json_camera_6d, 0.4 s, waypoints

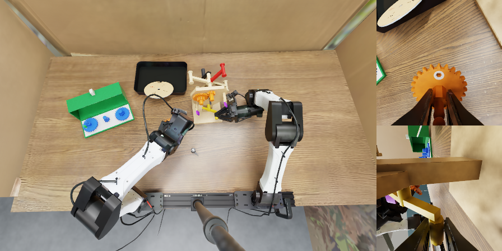R 133 -46 893, -97 16 20, 24 30 92, 15. L -75 4 825, -11 -29 95, 91 35 21, 16. Camera 893, -1 -33 -94
{"right": {"position": [0.133, -0.046, 0.893], "rotation": [-0.085, -0.940, 0.330, 0.239, 0.302, 0.923], "gripper": 0.015}, "left": {"position": [-0.075, 0.004, 0.825], "rotation": [0.394, -0.892, -0.222, 0.912, 0.349, 0.214], "gripper": 0.016}}

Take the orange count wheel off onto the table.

{"right": {"position": [0.133, -0.046, 0.893], "rotation": [-0.085, -0.939, 0.332, 0.239, 0.304, 0.922], "gripper": 0.000}, "left": {"position": [-0.128, -0.004, 0.856], "rotation": [0.238, -0.951, 0.199, 0.971, 0.236, -0.034], "gripper": 0.001}}
